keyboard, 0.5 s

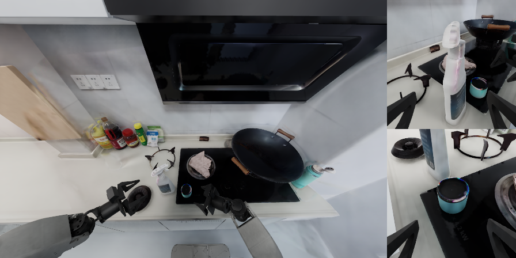R 35 671 198, -78 47 41, 46 0 89, 84. L -246 549 189, 74 14 65, 66 1 -75, 87. Base. Camera 756, 0 67 74, 100 0 0

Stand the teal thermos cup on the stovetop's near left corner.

esc
